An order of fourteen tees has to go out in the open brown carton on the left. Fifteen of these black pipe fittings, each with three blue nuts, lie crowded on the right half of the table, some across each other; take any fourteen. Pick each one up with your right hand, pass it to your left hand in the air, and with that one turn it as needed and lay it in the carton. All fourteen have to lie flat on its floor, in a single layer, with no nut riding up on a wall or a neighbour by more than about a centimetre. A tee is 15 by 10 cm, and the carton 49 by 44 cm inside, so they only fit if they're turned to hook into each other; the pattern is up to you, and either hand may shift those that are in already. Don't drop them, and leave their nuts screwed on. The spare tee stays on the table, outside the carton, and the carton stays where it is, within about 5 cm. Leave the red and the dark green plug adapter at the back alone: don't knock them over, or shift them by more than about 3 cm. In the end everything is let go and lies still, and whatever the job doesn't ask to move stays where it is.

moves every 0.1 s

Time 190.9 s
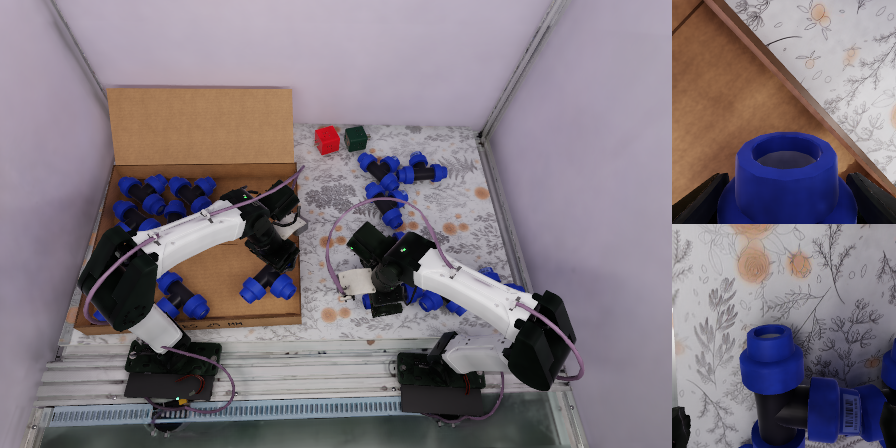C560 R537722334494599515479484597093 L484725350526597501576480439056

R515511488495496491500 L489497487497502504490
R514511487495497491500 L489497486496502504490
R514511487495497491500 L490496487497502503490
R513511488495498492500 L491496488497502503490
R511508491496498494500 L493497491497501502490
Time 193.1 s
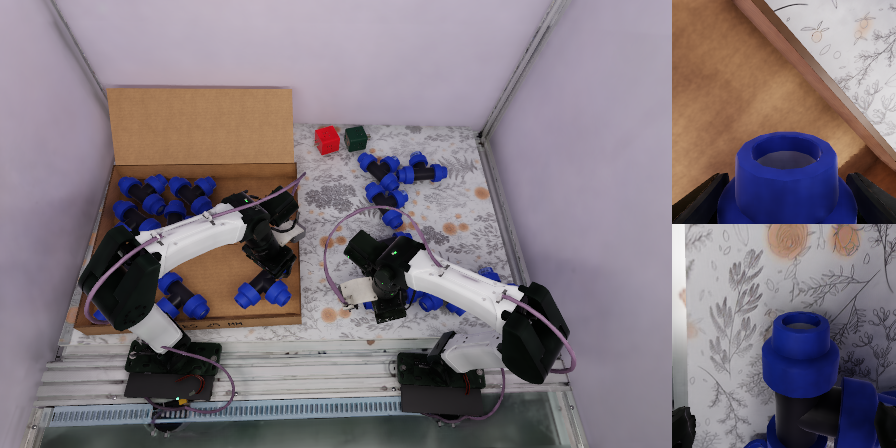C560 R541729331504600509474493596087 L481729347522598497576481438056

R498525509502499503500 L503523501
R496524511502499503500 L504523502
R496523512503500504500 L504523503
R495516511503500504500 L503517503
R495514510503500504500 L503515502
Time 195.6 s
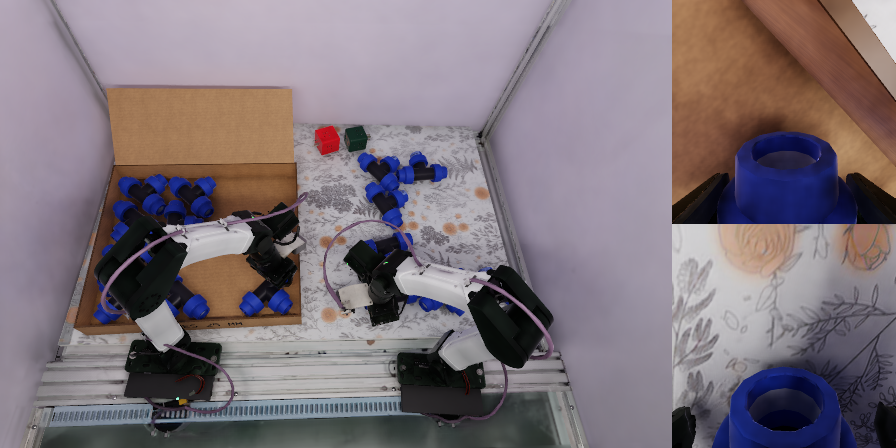C560 R540746335501599512474489596081 L482744348523597498575481437056

R500500499499500500460 L500501499500501500508
R500500499499500500467 L500501499500500500506
R500499500499500500486
R500499500499500500486 L501498502
R500499500500500500486 L501498502
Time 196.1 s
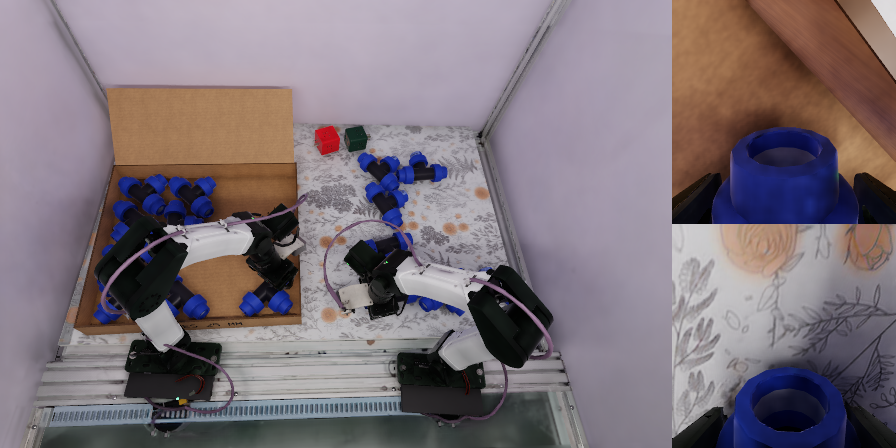C560 R540746334501599511473490596056 L482744347523597497575480437063

L500498502
R500490500 L498487502
R500482500 L495476503
R499468501 L491459503
R498457502 L489444505501499499500
R494445505503502505490 L490439506496496497500
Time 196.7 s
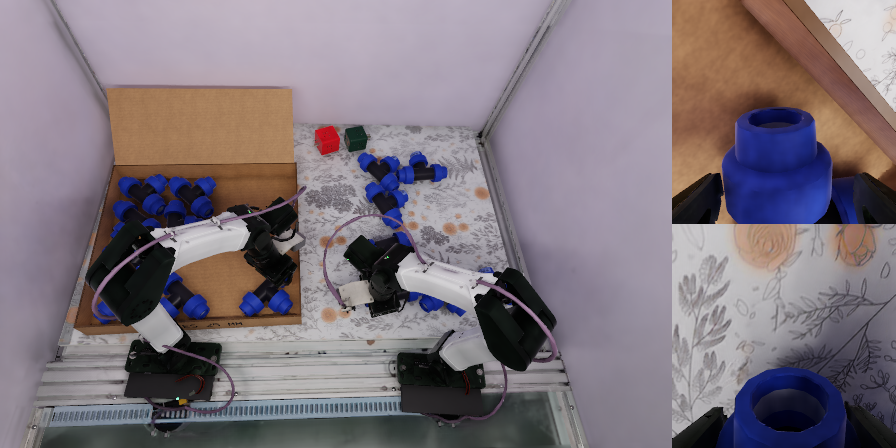C560 R540740334501600510473491596056 L481735347523597497575480437063

R491440506504503508490 L488444504490493497500
R486444507505506514490 L490456500483491496500
R482450508506508518490 L492464496480490495500
R478458510506509523490 L496470495478489494500
R473461514507509526490 L499474497478488494500
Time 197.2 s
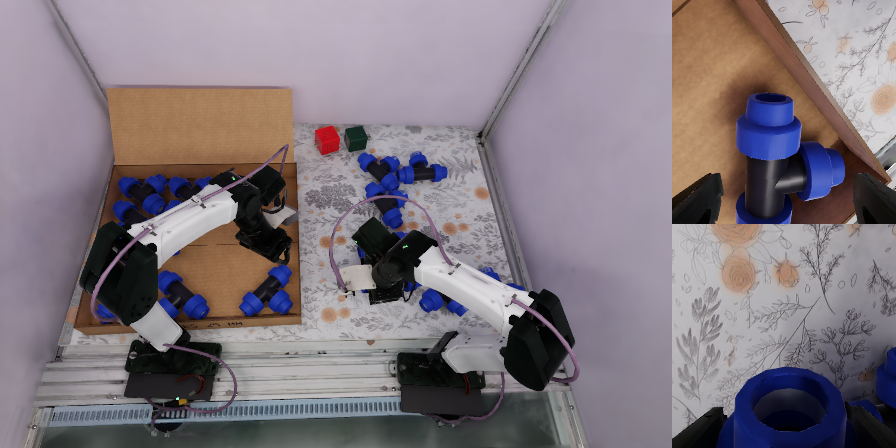C560 R535724337486598514481484597056 L480720351531594488579467448063

R468461518508509528490 L502474499478487493500
R463458523511508531490 L504473502479486492500
R460455526512507533490 L504472504479485491500
R459453529514507534490 L505472506479484490500
R459452529514505535490 L505473507479484490500
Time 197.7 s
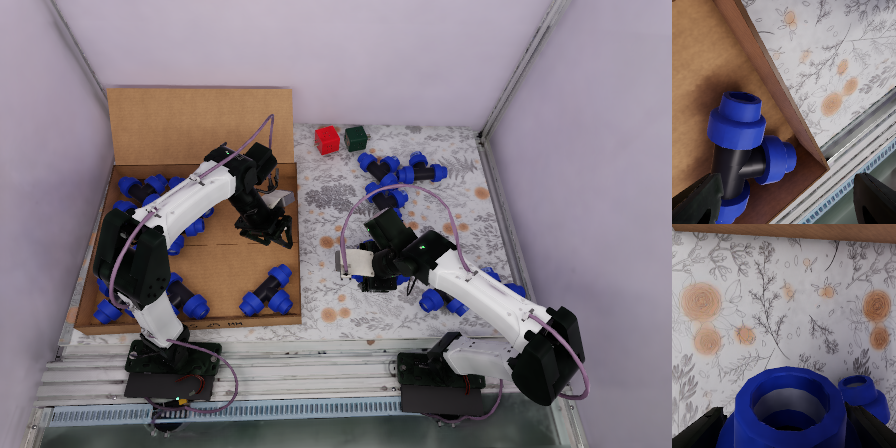C560 R527715342461589522496474597056 L482711355544587476581450468063

R460453529514504535490 L506472508480484489500
R462453527514503535490 L506472510480484489500
R463452527515502535490 L506471512480483489500
R464448525517500536490 L506472514480483488500
R465444525518499536490 L506472514480483488500
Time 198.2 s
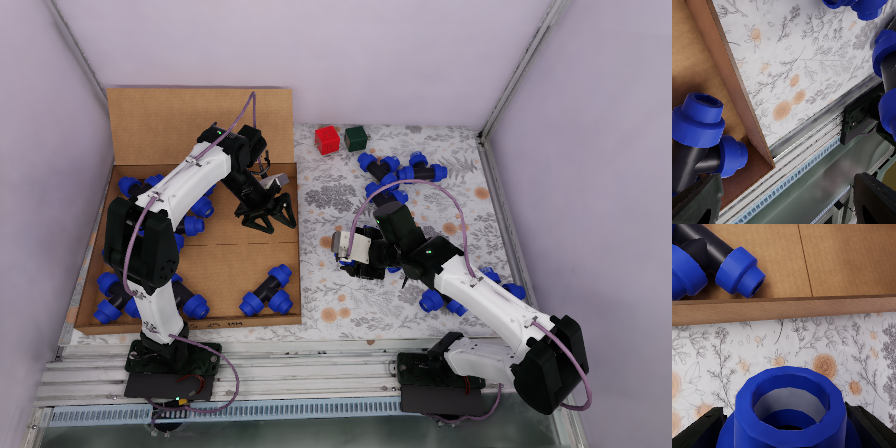C560 R518708348439573531509468594056 L484704361557577471578439490063

R468441523519497537490 L506473514480483488500
R469437521521496537490 L507472515481483488500
R473436517522494537490 L507472516481483487500
R475435514524493536490 L507473517480484487500
R480434508526491536490 L507474517479484487500
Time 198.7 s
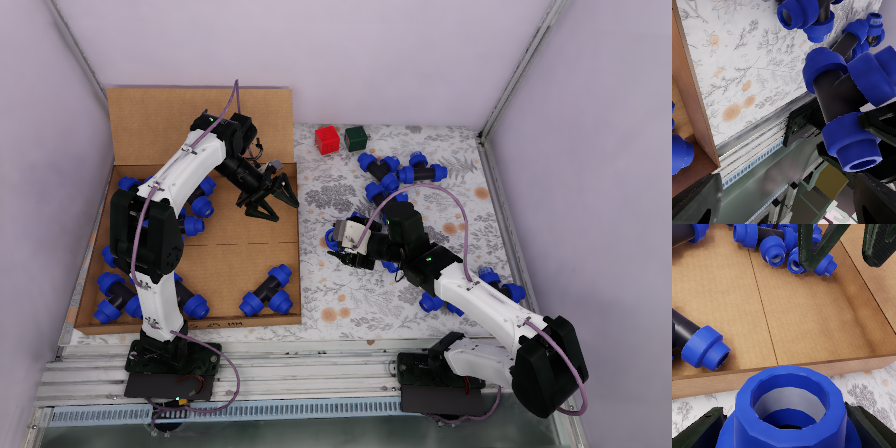C560 R511700355419545537520461590056 L487697369572563471568429517063

R483434504528490535490 L507475517478484488500
R487436497529489534490 L509477512477485489500
R490438492530488532490 L510477510477485490500
R494442484531487530490 L513481504476487491500
R497446479531487528490 L514484500477488493500
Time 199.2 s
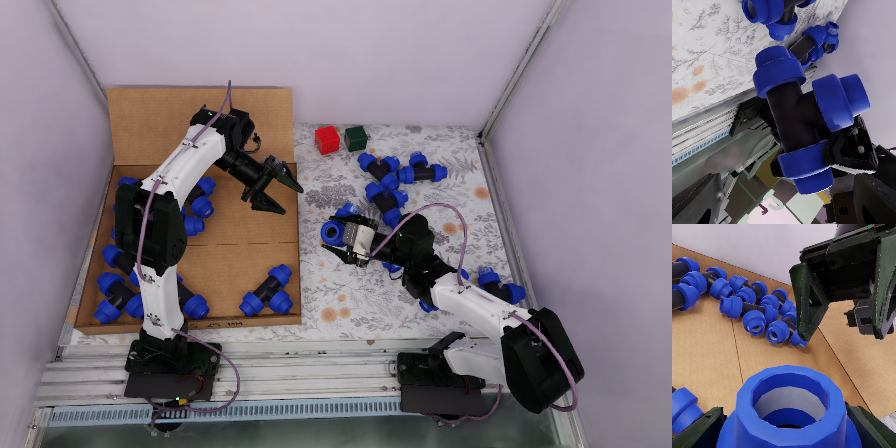C560 R508693354407513534524451584056 L490692372582549471558430543063

R499450480527490524490 L512488500481491494500
R498451481525491520490 L511493496483493496500
R497453484522493518490 L510496492486496497500
R497457486520495515490 L510497490487497498500
R498465487517496513490 L509495490489498498500
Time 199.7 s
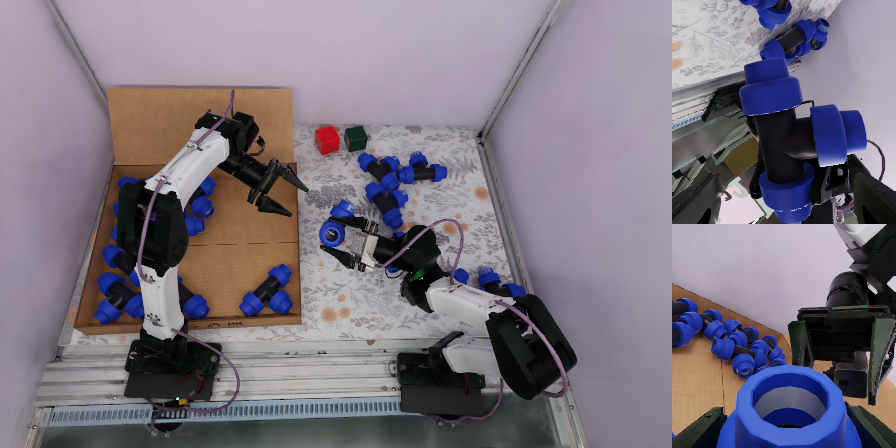C560 R507688351404495527525442577056 L493693371584544469554437556063

R498469486516496512490 L508494491490498498500
R497470485515496512490 L507493490491498498500
R496472485514496511490 L507493490491498498500
R497472486512497510490 L505492492493498498500
R499473488511498509490 L503489494495498497500
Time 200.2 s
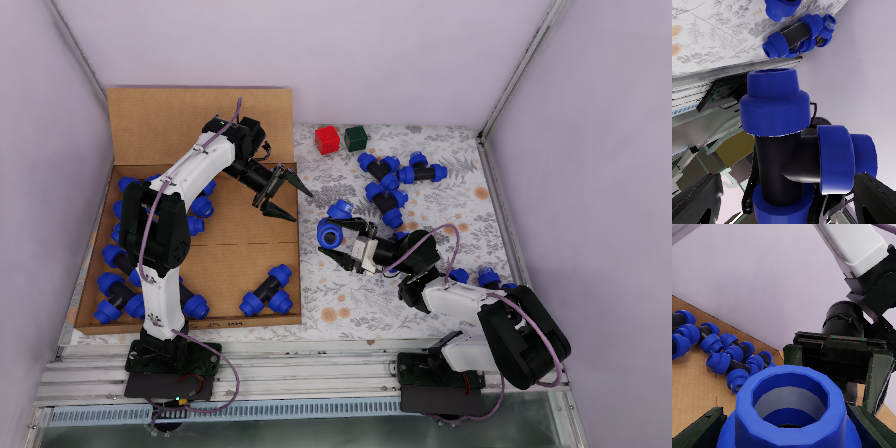C560 R506686349403488523525438574056 L495694369584543466554443562063

R500475490510498508490 L501488495497498497500
R500477491509499508490 L500488495498498497500
R500478491508499507490 L500487495498499497500
R500479492507499507490 L500486495499499496500
R501480493507499507490 L500485496499499497500
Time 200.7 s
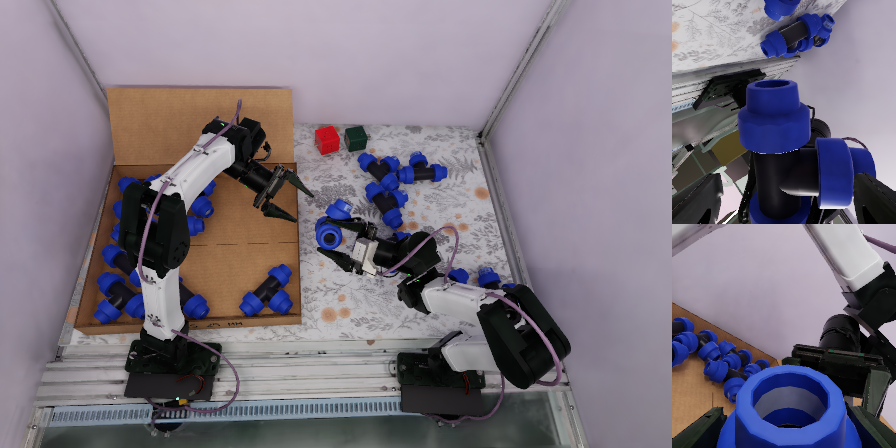C560 R505684347403485521526436572056 L496694369585542467553443563063

R502482495506500506490 L500488497
R502486497505501504490 L500494498
R501491499503501503490
R501495500 L500502500
R502497501 L500503500
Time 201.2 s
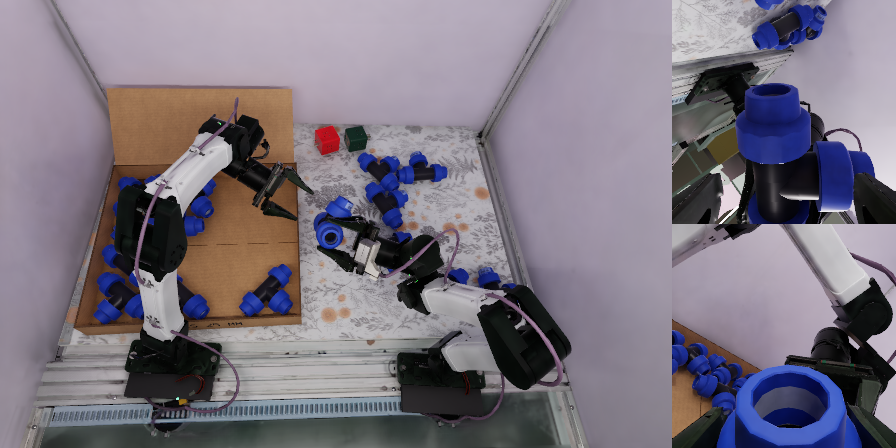C560 R505680346404479520528434569056 L496691368586540468551442563063

R501500502 L500503501
R500501502 L500503500
L500502500
L500503500
L500502500
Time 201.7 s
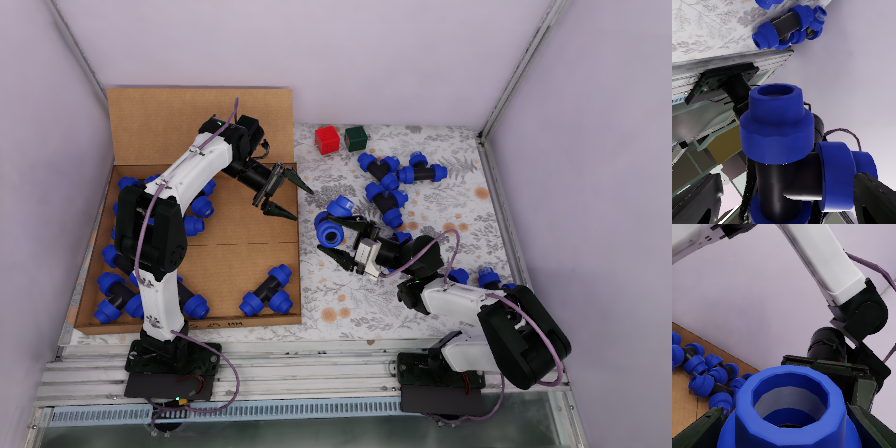C560 R506679346404479520529434569056 L496691368586540468551442563063

L500502500
L500502500
L503504497499501500530
L506507494498501499530
L510509492498500499521
L513508492
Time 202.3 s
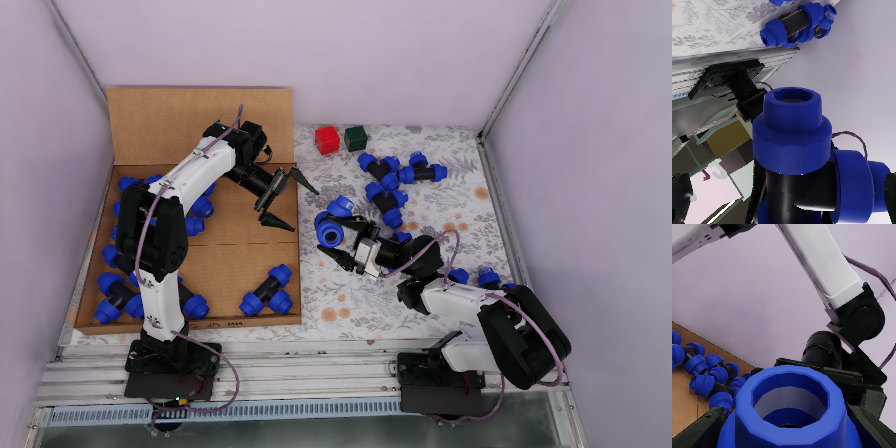C560 R506680347404479521529434569056 L497694366585540465553447566092

L515503495502500497500
L515496497505500496500
L515495498505499496500
L515496498504499497500
L516497498504499497500
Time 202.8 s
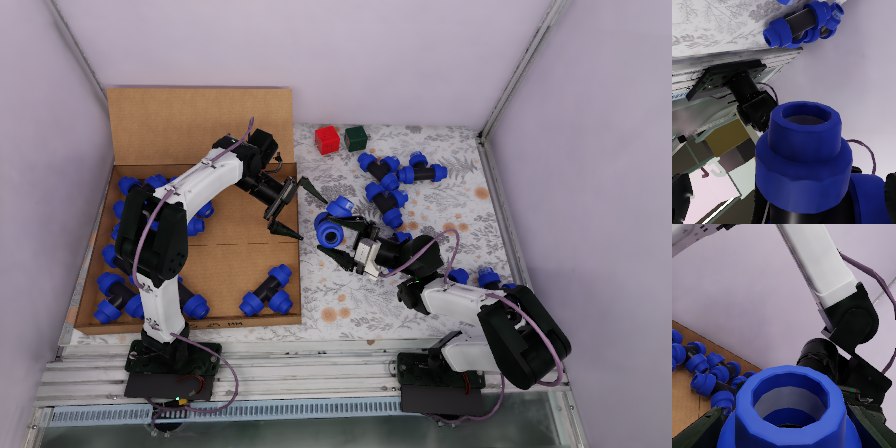C560 R505680347404480521529434570056 L502697363585539464553447566092

L517497499504499497500
L516498499504499497500
L514497500505499497500
L512496501505499497500
L510495501505499497500
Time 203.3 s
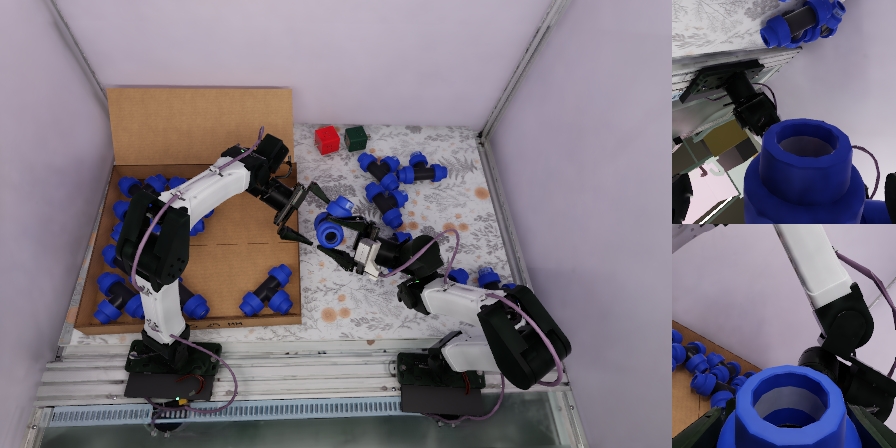C560 R505680347404480521529434570056 L507699361585539464552447567092

L510496501505499498500
L510496501505499498500
L509496501505499498500
L506495502506499498500
L503494503506499498500
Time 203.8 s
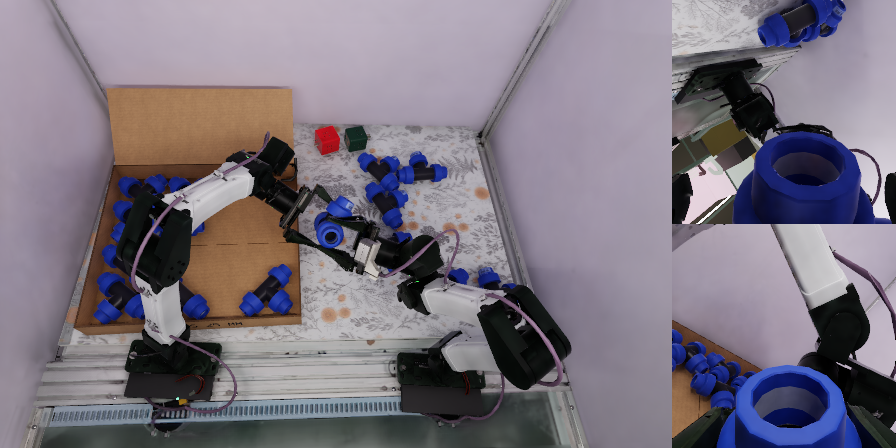C560 R505680347404480521529434570056 L510700360585538464552447567092

L502494504506499498500
L501494503506499499500
L501495503505499499500
L500495502505499499500
L500497502504499500500
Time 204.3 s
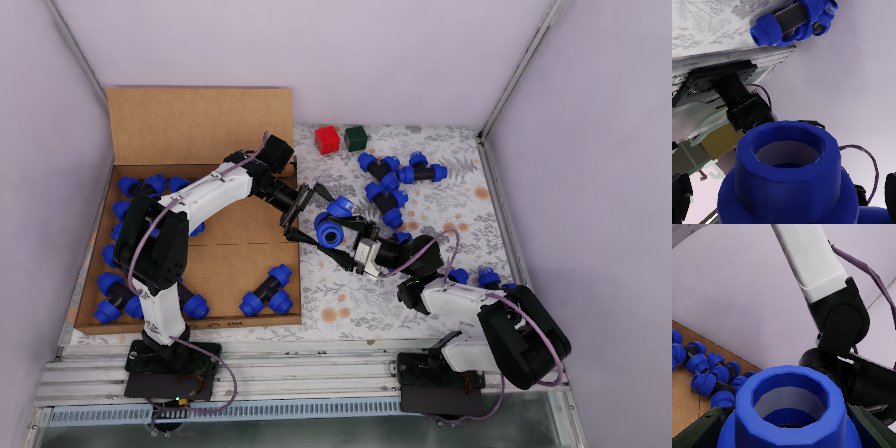C560 R505680347404480521529434570056 L510698360586537466550444565092

hold
L500503502
L500503501
L500502500
hold
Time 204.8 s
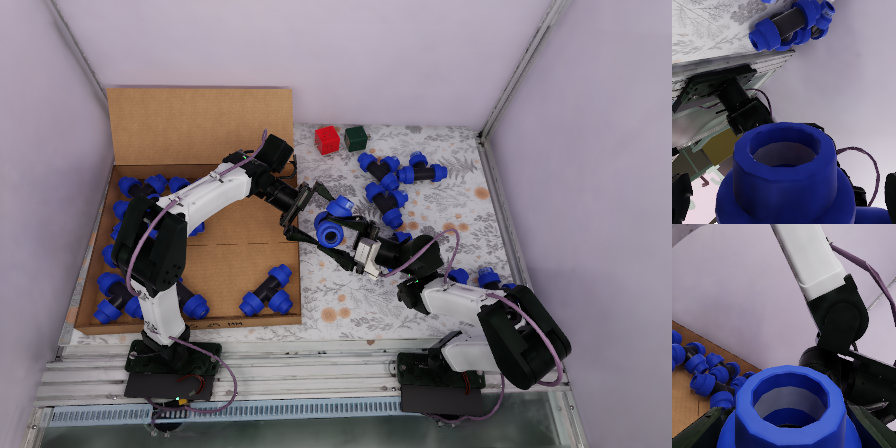C560 R505680347404480521529434569056 L510698361586539467550443565092

hold
L500501500499501500460
L500501500499501500460
L500501500499501500461
L500501500499501500485
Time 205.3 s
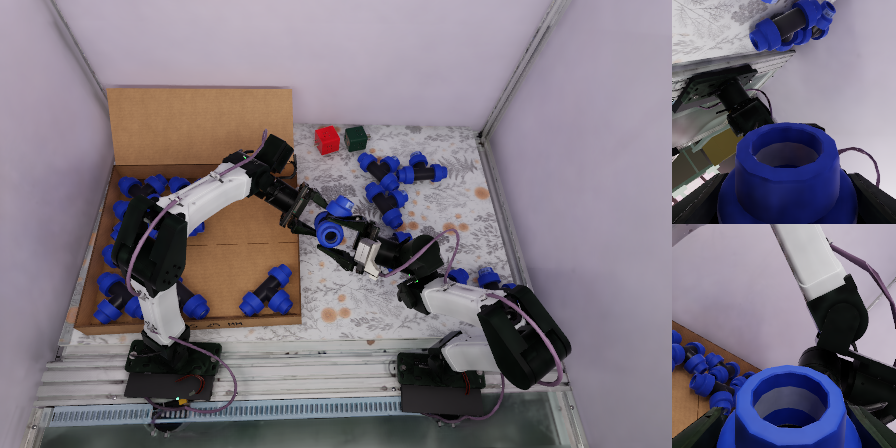C560 R505680347404480521529434569056 L510698361586539467551443565055

L500501500499501500486
L501501500499501500486
L501501500499501500486
hold
hold
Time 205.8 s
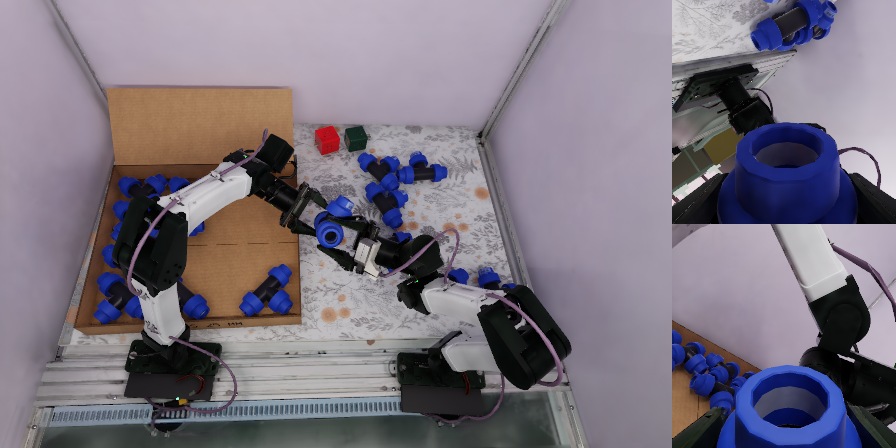C560 R505680347404480521529434569056 L510698361586539467551443564055

hold
hold
hold
hold
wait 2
R501500499501500500539
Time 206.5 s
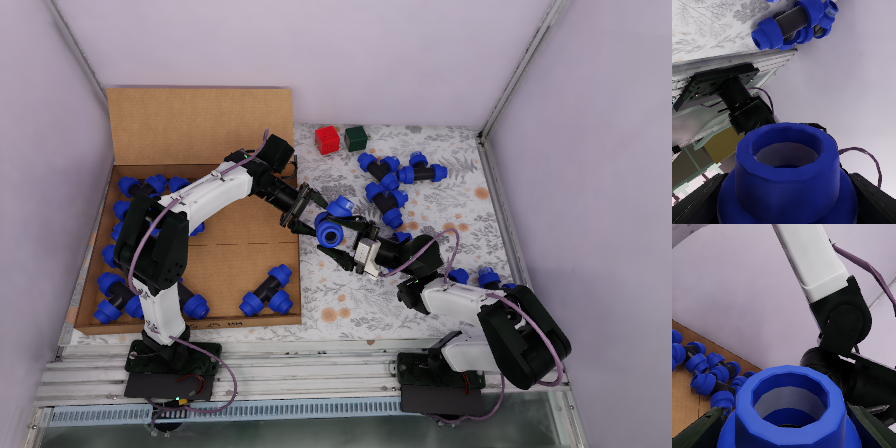C560 R505680347404480521529434569059 L510699361586539466551443564055

R501500500501500500539
R501500499500500500531
R500505500 L500497500
R500508501497500497500 L500495500
R499509501497500497500 L500495500
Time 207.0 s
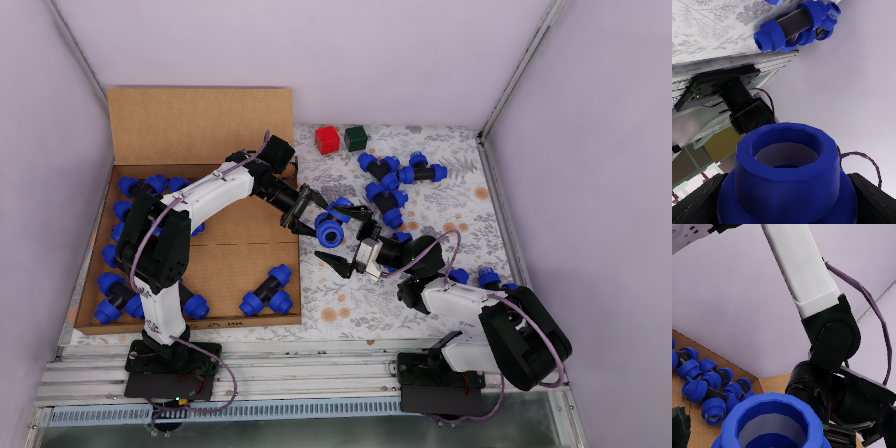C560 R506677346405477520530432567092 L510700361585539466552444565055

R499510502496500497500 L500495500
R514513499497500498500 L490493502
R528514495497500498500 L481491504
R527513494 L482491504
R525512504495502497500 L475490506503499499490
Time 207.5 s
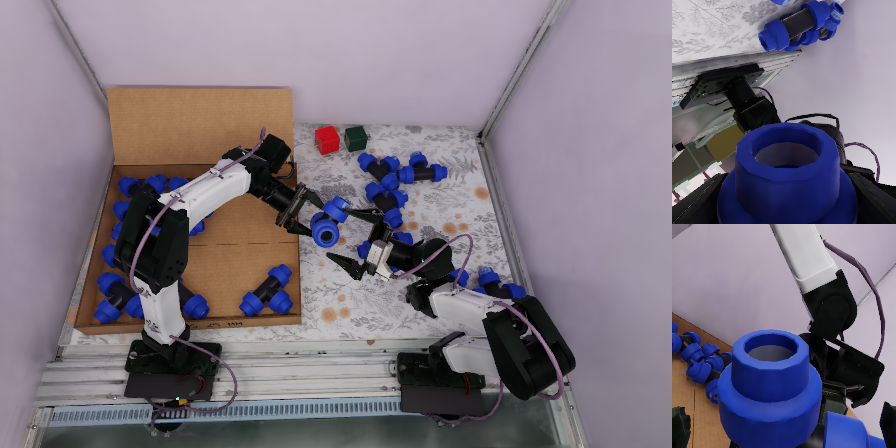C560 R512680347405480523531433567092 L507699361585540465552445565055

R519513515492503496500 L470492505504500500490
R519519523489505494500 L469492503504500501490
R514522533485508493500 L470495501507501504490
R505522537484508491500 L471500497508502507490
R500519538484508491500 L474503495509503508490
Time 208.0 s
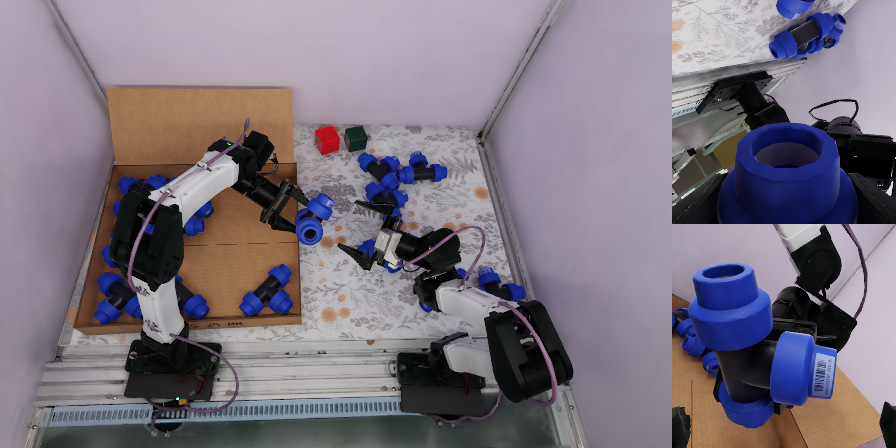C560 R518684356406488532532437571092 L499700362583544467555444563055

R500525544483510489500 L473504494510503510490
R501532547482513487500 L472503494512503510490
R502532542484512487500 L476501495511503509490
R502536542483513484500 L474503493512503511490
R503538541483513482500 L472508492511504513490
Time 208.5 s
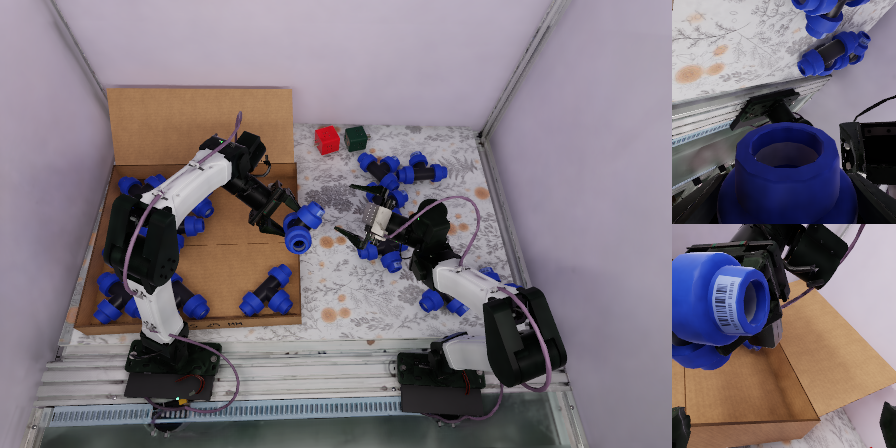C560 R517690370410507542532445577093 L492702361577556469563444554055

R503532532486510485500 L476507493509503511490
R505537528485510483500 L473510492508503512490
R506541525484509480500 L471513491508503514490
R506542525484509477500 L467516489509504516490
R506544522484507474500 L465516489510505517490
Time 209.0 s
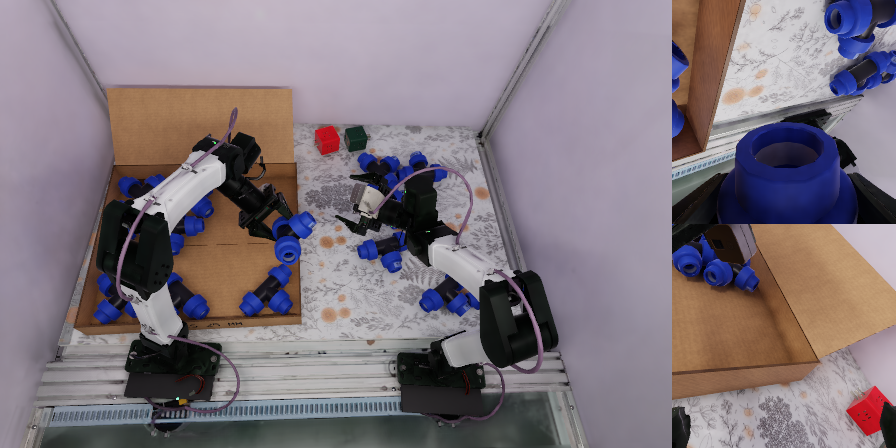C560 R518698381418529550531450581093 L486705360568568472571447546055

R507546512483505473500 L464516490510505518490
R507547505482503471500 L464516491510505518490
R509545499483501471500 L463517491510505519490
R511543495483499471500 L462517491509505519490
R513542489483497470500 L461516492509506519490
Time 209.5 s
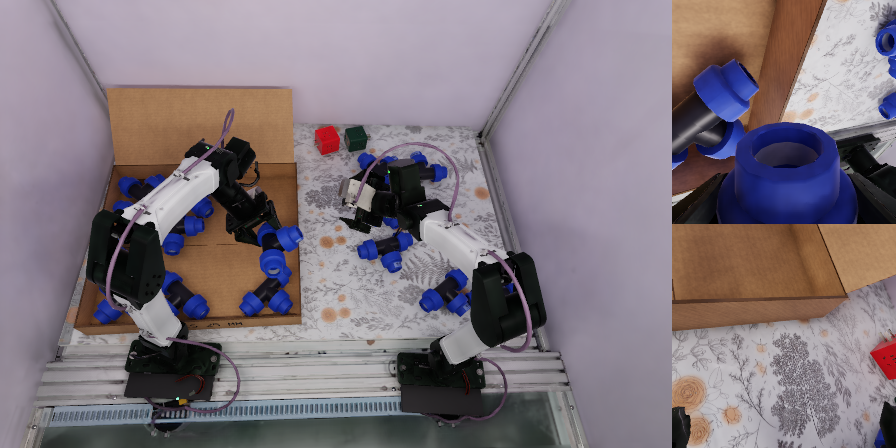C560 R520710386436562545519456588093 L477710358552583478584457534055

R515539485483496470500 L461515493509506519490
R516535481484494470500 L460515493509506520490
R518532478484493471500 L460514493509506520490
R520529476484492471500 L459513494509506520490
R521526474483491472500 L459513495509506520490
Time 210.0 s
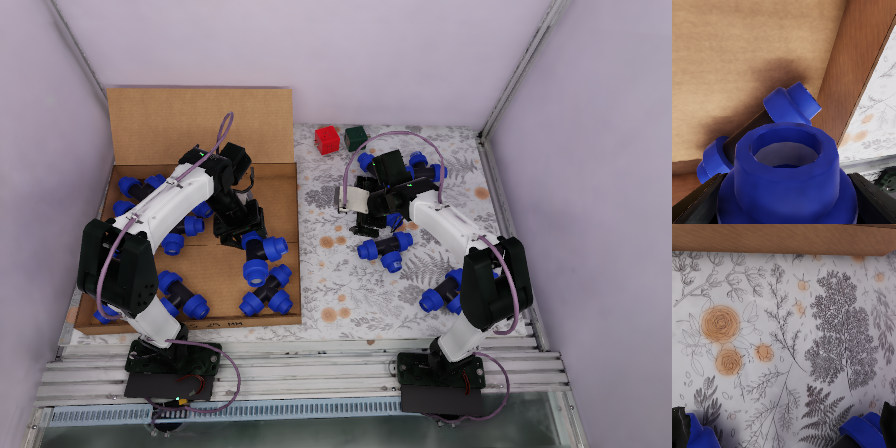C560 R525717382458585531502467594093 L467715357534593485592470523055

R522522471483489472500 L458513496509506521490
R523520469483488472500 L458513497510505521490
R524517468483487473500 L459513499510505520490
R523515469484487475500 L462512500510505519490
R521512473485489479500 L467510501508505517490
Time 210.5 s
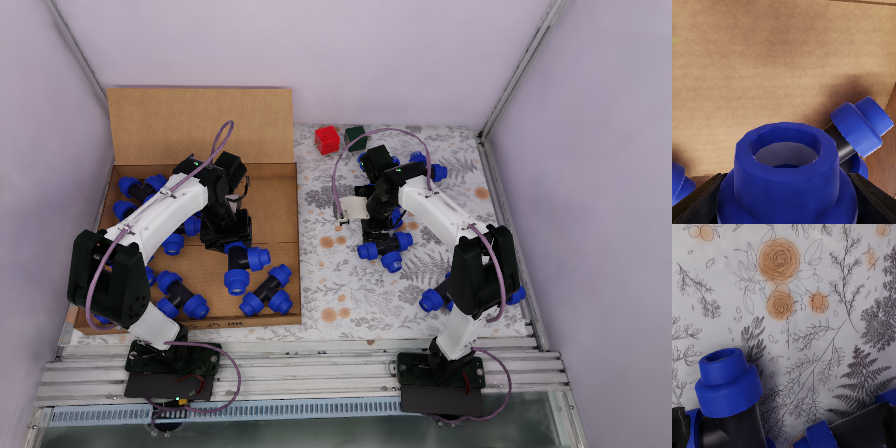C560 R531720376479596516484481597093 L458718355517598491597484516055

R518512476487491483500 L472510502507504514490
R514511479489492486500 L476510502506503512490
R512511481490493488500 L478510501505502511490
R509511484491493489500 L479509501504502510490
R508510486491494490500 L480509501504502510490
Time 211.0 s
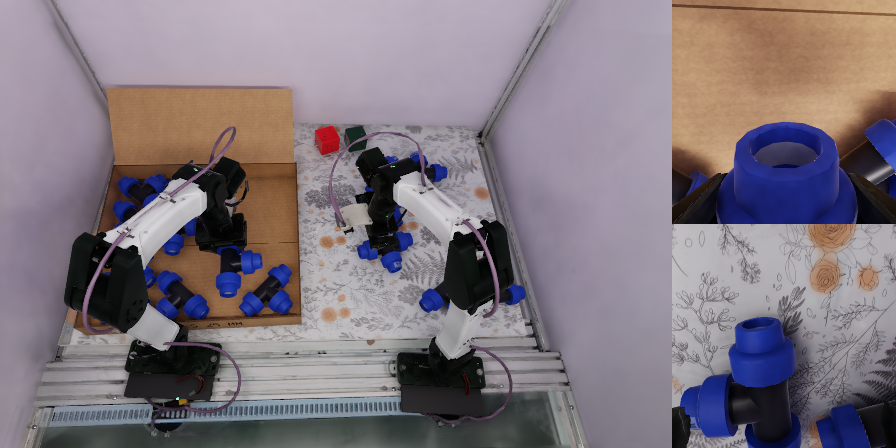C560 R536722372493600506474493596093 L452721355507600496599493512055

R508510486492494491500 L481509500504502509490
R507509487492495492500 L482507500504502509490
R505507488493496494500 L484504500503501507490
R503507490494497495500 L486502500503501506490
R502506491495497496500 L487502499502501506490
